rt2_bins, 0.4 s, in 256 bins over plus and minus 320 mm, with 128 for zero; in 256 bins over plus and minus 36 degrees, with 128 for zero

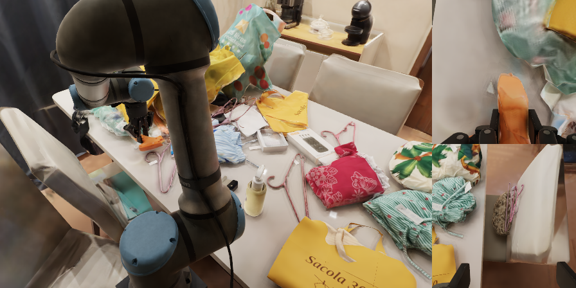R 369 -352 419, 47 2 -88, 1 -100 -2, 88. L 273 775 46, 0 0 -100, 97 24 0, 31. Camera -119 -4 707, 55 54 -64, 70 -71 1

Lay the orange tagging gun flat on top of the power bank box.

0 128 128 128 128 128 128 0 135 104 155 127 128 88 255
